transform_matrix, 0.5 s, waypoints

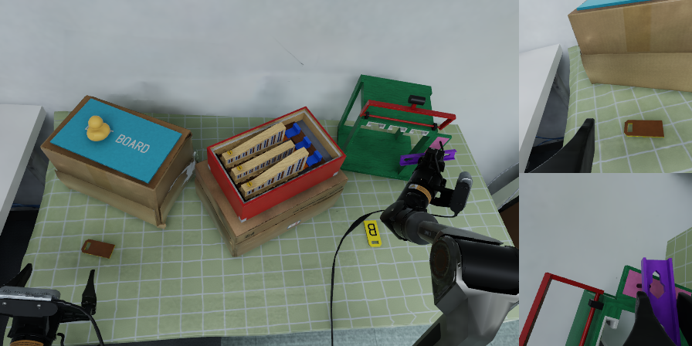R 454 -470 192, 78 -61 -14, -34 -23 -91, 23. L 174 310 160, 93 7 -37, -2 -98 -22, 100. Camera 5 2 849, 51 -7 -86, 1 -100 9
right matrix: -0.522 -0.340 0.782 0.454 -0.760 -0.232 -0.607 -0.470 0.388 -0.911 -0.138 0.192; gripper: 0.023
left matrix: 0.379 -0.019 0.925 0.174 -0.211 -0.975 0.067 0.310 0.901 -0.221 -0.373 0.160; gripper: 0.100

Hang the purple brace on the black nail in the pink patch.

right matrix: -0.528 -0.342 0.777 0.452 -0.753 -0.235 -0.615 -0.475 0.393 -0.910 -0.133 0.189; gripper: 0.013
left matrix: 0.379 -0.019 0.925 0.174 -0.211 -0.975 0.067 0.310 0.901 -0.220 -0.373 0.160
